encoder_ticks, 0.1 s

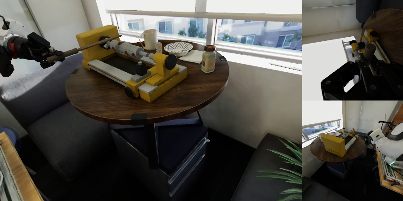R joints 30 -12 15 -154 -70 93 61, 396 43 172, 49 -84 -23, 0 26 -96, 20. Camera 218 -588 370, 54 59 -60, 67 -73 -11
2394,1916,2216,301,1250,3112,2739,20

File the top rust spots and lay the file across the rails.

2389,1937,2213,309,1243,3120,2766,0
